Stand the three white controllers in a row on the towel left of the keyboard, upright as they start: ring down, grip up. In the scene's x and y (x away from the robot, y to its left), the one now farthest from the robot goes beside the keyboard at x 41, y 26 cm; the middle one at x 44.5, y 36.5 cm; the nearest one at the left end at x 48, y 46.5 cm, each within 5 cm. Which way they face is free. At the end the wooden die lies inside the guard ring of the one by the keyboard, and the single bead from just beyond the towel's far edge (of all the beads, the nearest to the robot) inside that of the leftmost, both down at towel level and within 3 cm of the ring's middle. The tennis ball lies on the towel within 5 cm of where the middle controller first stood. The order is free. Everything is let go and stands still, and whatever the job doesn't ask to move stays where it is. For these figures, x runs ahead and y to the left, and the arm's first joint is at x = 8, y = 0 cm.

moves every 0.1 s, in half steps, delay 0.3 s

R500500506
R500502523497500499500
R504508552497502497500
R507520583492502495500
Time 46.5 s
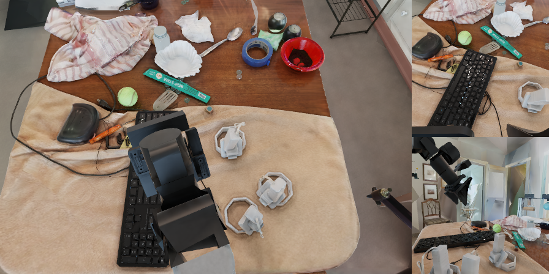C566 R483636294475569567594500535074

R517542609486502492500
R524558628485502493500
R533572639485500493500
R541584645487498494500
R551598643488498496500
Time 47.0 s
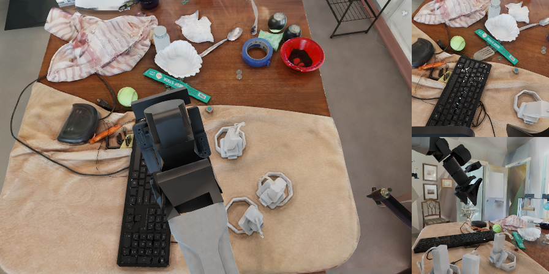C566 R485638310479573565595499532074

R559612634488496496500
R565618621487496499500
R565618604489496498500
R558610581489496500500
R547594557492496501500
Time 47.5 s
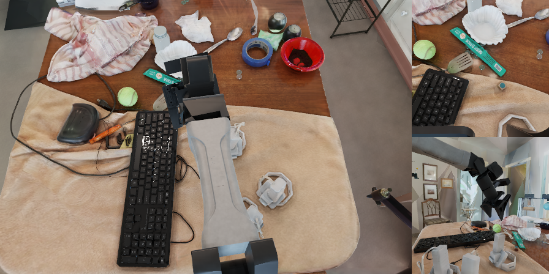C566 R496657339483579559596499529074

R529568536494494502500
R513542519496494501500
R502524510
R498518505
R499522503
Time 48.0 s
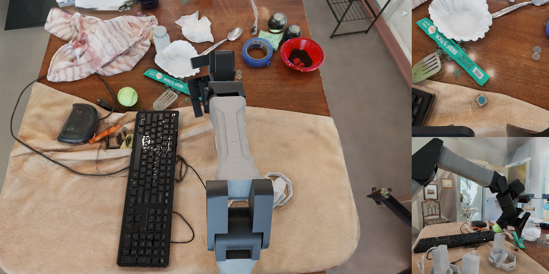C566 R505671350483581556596500529074

R499528498
R501528497
R501528497
R501522497
R502512499
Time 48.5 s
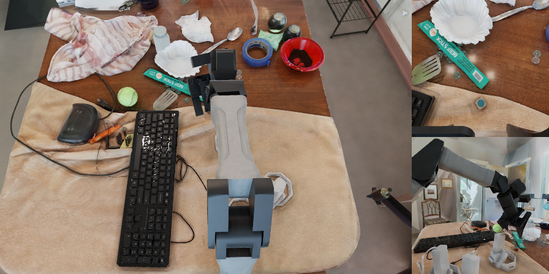C566 R505671351482580557595500530074

hold
hold
hold
hold
hold
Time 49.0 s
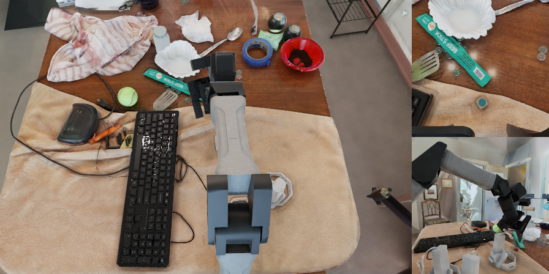C566 R505674351481582555595501531074

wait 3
R501500502502494499495
R501502504502490499495
R505508507504474500487
R508512510507462502492
R509520512507452502486
R507522512507446502493
R494536517505450502491
R480550516501456502500
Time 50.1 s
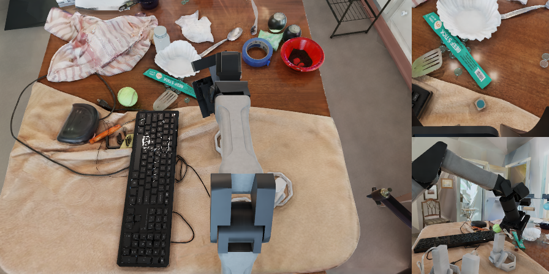C566 R507675353473580554590500544053

R467564514497470503500
R463572510494480502500
R465568509494490502500
R463556516498492501500
R468528516
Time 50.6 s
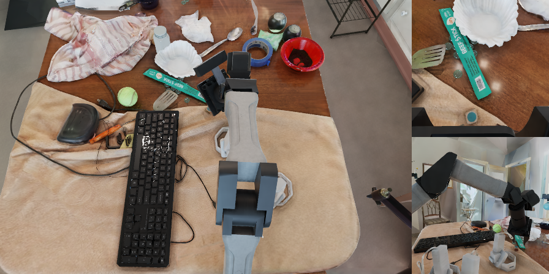C566 R507684358461577550578500562044

R475508514
R484496508
R485498506
R484500504503498501460
R484502502500498500460
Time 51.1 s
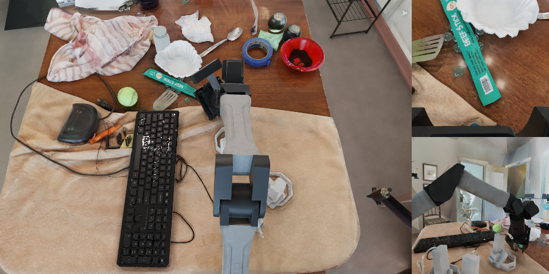C566 R505691360460578547577501564044

R485502499500498500470
R490504497498498501483
R497506497498500501483
R499506496498500501483
R499492496
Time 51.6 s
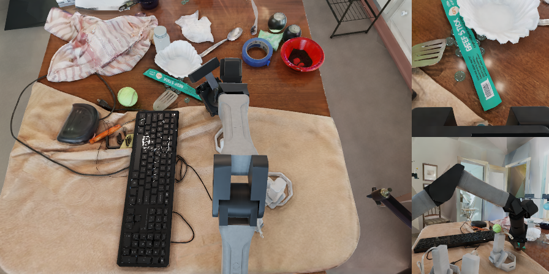C566 R503690361459577548576500565017

R499478496
R499452496
R500430494
R501418491
R503416486
R503430480492502501490
R502448478491502499490
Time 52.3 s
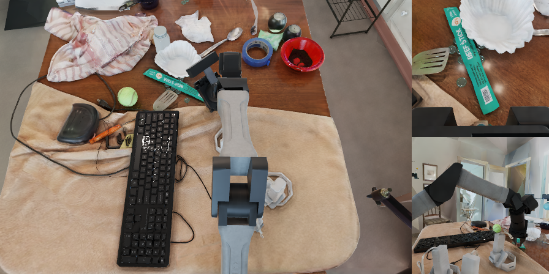C566 R502684362459577550576498565017

R503482473487502500490
R504506471485502499490
R505516474485502501490
R506514481489502500490
R505508485492502501490
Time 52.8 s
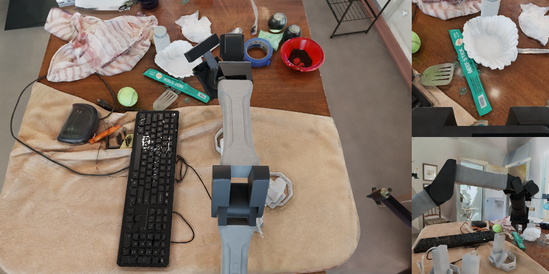C566 R502670363459575552576496565017

R504504488494502500490
R505504490
R504502494
R506500498
R504500499
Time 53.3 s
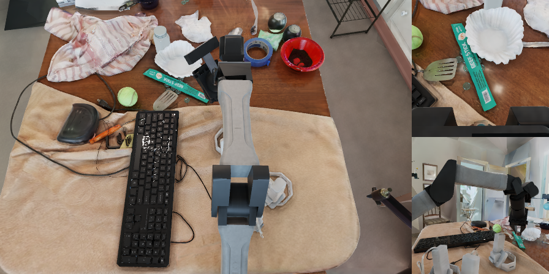C566 R502671361459577548576499565017

R503498501
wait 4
R494498500
R474496495499498498490
R446494486
R406492471497498497490
R369484453497496497490
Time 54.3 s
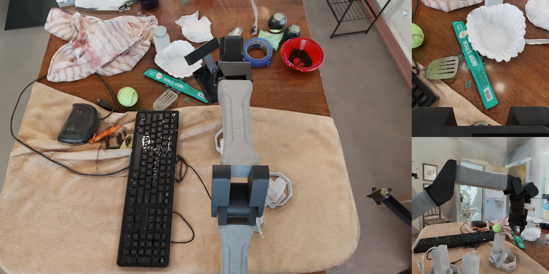C566 R502672360459578547576501565017

R344456443503496497490
R334432434511498496490
R334422421516502498490
R338428405519504499490
R347444387517506500490
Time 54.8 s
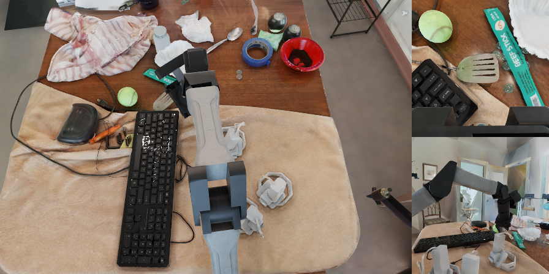C566 R480679349459584536573507568017

R358456372516508503490
R375466359517510504490
R393468352517510506490
R411468354519512510490
R430470364520512514490
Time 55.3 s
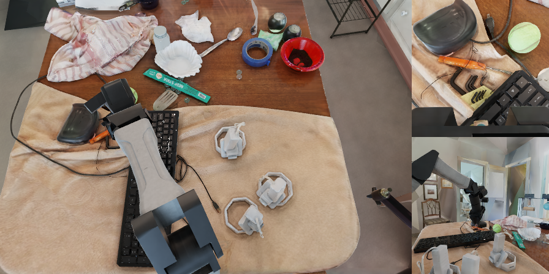C566 R446674320460585534569503573017

R447474375519512516490
R462478388519512516490
R475482405517512517490
R482482423515512518490
R489480447513510517490
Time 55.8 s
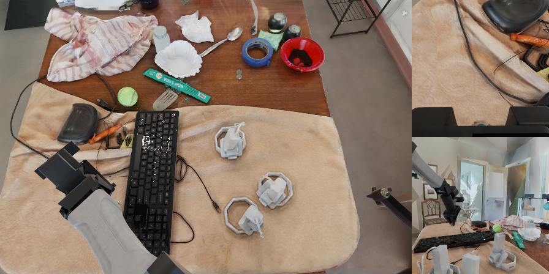C566 R430675285460584536567501574017

R492478473512510515490
R494476496511508513490
R496476506511506511490
R496476508510504509490
R498478505507504508490
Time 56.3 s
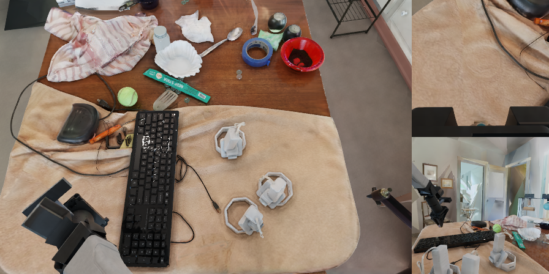C566 R428676269458582539569501572017

R499478503507502508490
R499478503507502508490
R499480503507500506490
R497486503504500505490
R498498501
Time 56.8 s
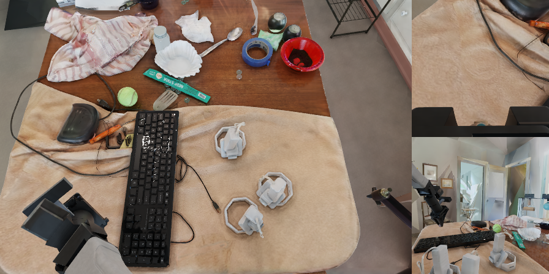C566 R428675270457580542571501571017

R499504498
R501506497
R501504497
hold
hold
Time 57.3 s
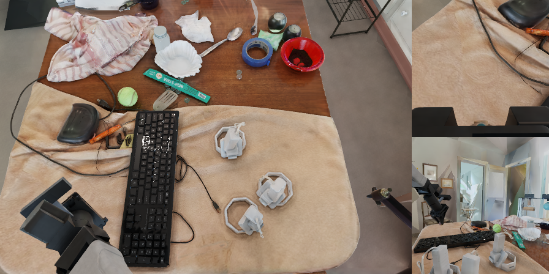C566 R428673270455577544571501571017

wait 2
R499516503
R494530507
R491550510
R486568514
R490574512
R492566512
R489546511
R487532511
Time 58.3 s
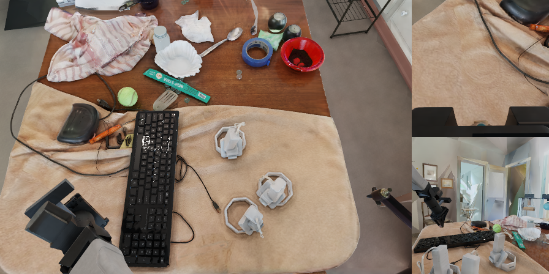C566 R427681270455578544571501571017

R489532511
R493538509
R498536505499500498528
R499528503499500498528
R501512502499500498526
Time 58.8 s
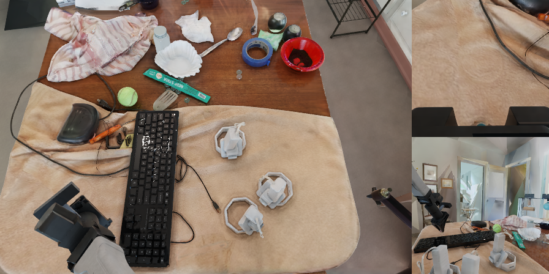C566 R426687271454577544571501571016

R503504501
R511490496
R519476489
R530452478
R537432469
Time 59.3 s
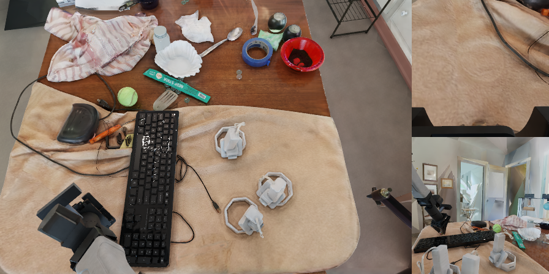C566 R426689271455577544571501571044

R540426464
R545432460
R545454462495502491500
R545474466494502489500
R536494476493502488500
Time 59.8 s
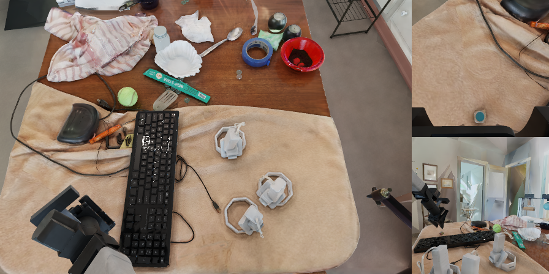C566 R429675267451574546570502571044

R527504486494502489500
R520510490495502491500
R515506494495500493500
R511506496496500495500
R511504496
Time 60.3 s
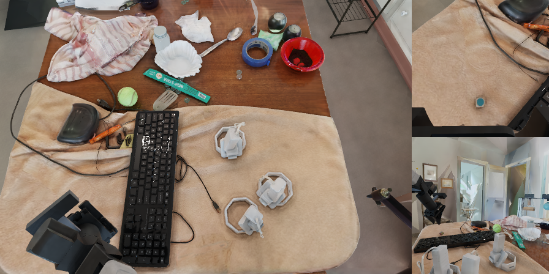C566 R433671263453576545570502571044

R507502497
R506500498
hold
hold
R496496500
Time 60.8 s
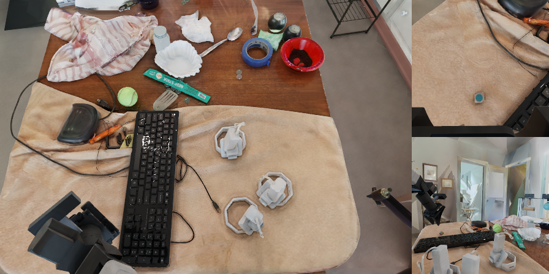C566 R435672263455578544570501571044

R496496500
R496496501
R496496501
R496496501
R496498501
R497498503
R497498503
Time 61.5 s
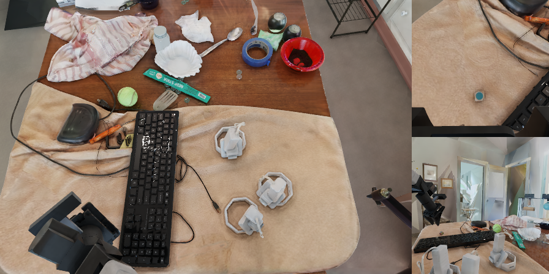C566 R435672262455578543570501571044

R499498503
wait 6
R497496514503504501500
R494492551503510501500
R493486607503522503500
R499484669505532502500
R523498716504540500500
R556512746504544499500
R594522762504546499500
R629532764504546499500
R660542745504544499500
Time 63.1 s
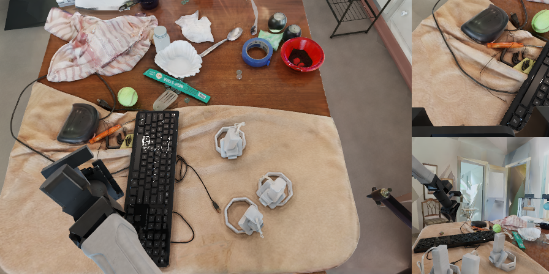C566 R437667292462574555584502554044

R678552713503540497500
R674558668500534496500
R646556621499524496500
R591548571497512497500
R532540529
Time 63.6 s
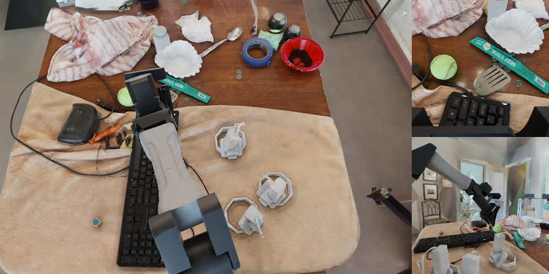C566 R474670350488570571599501515044

R491534504493494498500
R475532496494492500500
R479534495493494498500
R483534496493496498500
R486534497493496498500
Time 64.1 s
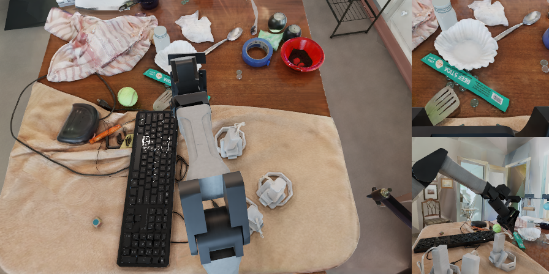C566 R488672359494569573600501508044

R489532498493496498500
R492524496495498498500
R499512496
hold
R502496499
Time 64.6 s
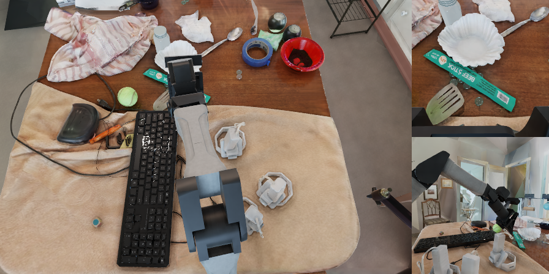C566 R486676359493571570600501510044

R502496499
hold
hold
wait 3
R499508509
R498520518500504500500
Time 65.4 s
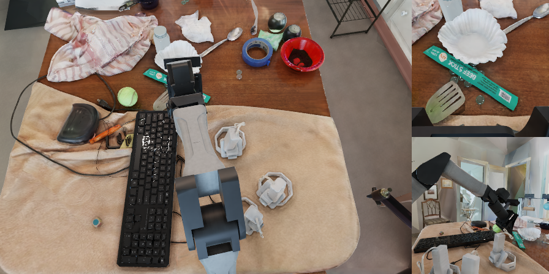C566 R486677358492571570599501510044

R496542534500506500488
R495562538497508499488
R496572534497508499500
R497564527497508499500
R499546526500506500495
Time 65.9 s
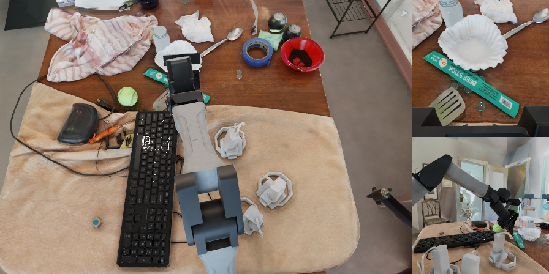C566 R485677362493570571600501510032

R499526530503506501500
R499518526504506500500
R501520519
R504524509
R502528510
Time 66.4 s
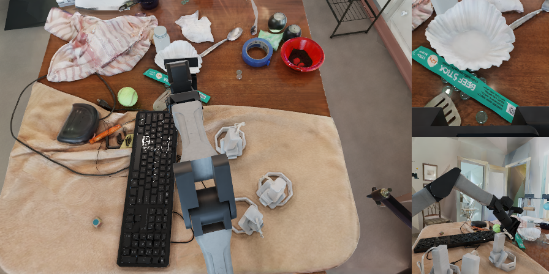C566 R484687368495571570600500508028

R502528512
R503528514
R504526509
R504522505
R505518502
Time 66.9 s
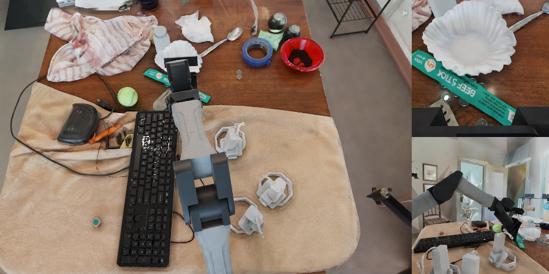C566 R484689370495570571600499508028

R504516505
R505516502
R505516502
R504516500
R504514500
